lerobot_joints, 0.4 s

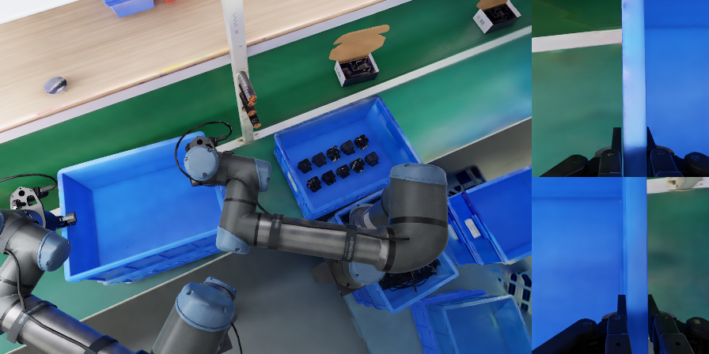R joints -32 -92 -89 -83 79 61, 435 49 344, 21 -2 -98, -8 -100 0, 18. L joints -48 -85 -97 -79 81 46, 478 511 339, 21 -2 -98, -8 -100 0, 18. Camera 91 20 1270, 29 -12 -95, -39 -92 0
{"right_j1.pos": -31.9, "right_j2.pos": -92.3, "right_j3.pos": -89.1, "right_j4.pos": -83.2, "right_j5.pos": 79.1, "right_j6.pos": 61.2, "right_grip.pos": 20, "left_j1.pos": -47.5, "left_j2.pos": -85.1, "left_j3.pos": -97.4, "left_j4.pos": -79.1, "left_j5.pos": 81.2, "left_j6.pos": 45.7, "left_grip.pos": 20}

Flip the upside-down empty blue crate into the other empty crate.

{"right_j1.pos": -31.2, "right_j2.pos": -91.6, "right_j3.pos": -91.5, "right_j4.pos": -81.2, "right_j5.pos": 77.7, "right_j6.pos": 62.1, "right_grip.pos": 0, "left_j1.pos": -46.7, "left_j2.pos": -84.3, "left_j3.pos": -99.7, "left_j4.pos": -77.1, "left_j5.pos": 79.8, "left_j6.pos": 46.3, "left_grip.pos": 0}
